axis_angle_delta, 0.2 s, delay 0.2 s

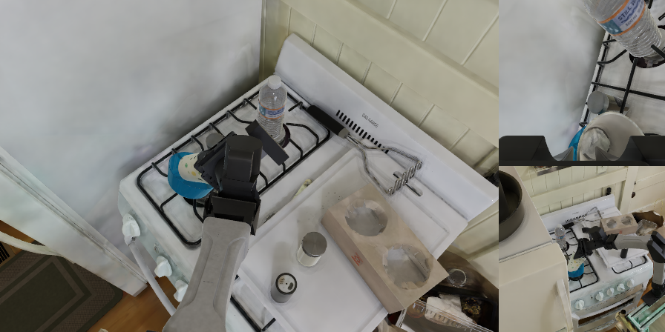R 397 292 145, 53 67 -51, 13 -66 -73, 29. Camera 148 9 815, 38 27 -88, 58 -82 1

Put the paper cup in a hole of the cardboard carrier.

position: 0.7 0.1 1.0; rotation: 0.33 -0.91 -0.26 1.9; gripper: 2.8
